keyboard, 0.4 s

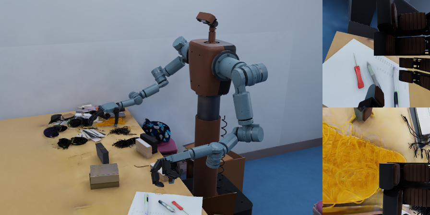R -362 875 2071, 5 99 -11, 100 -4 8, 142, tips -81 -45 123, -124 -202 93, -99 -215 89, -14 -81 61, 5 -92 53. L 23 787 1227, 13 90 -42, -69 -22 -69, 47, tips -74 75 107, -79 132 114, -56 144 113, -12 83 61, 8 91 52. Camera 893, 0 34 94, 100 0 0

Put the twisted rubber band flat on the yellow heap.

R> d4 w1 z3
